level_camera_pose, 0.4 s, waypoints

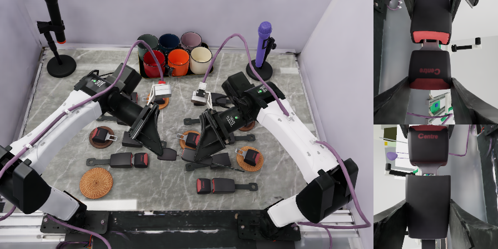R 68 652 288, -87 23 -44, 2 90 43, 50. L -25 648 296, 86 23 -46, 2 -91 -41, 50. Camera 963, 5 87 49, 100 -6 0
R517663322413523456502590543050 L494662324586523454502409459050

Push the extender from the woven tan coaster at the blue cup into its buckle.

R503690326421550465504561579006 L478690327589534472499438421008
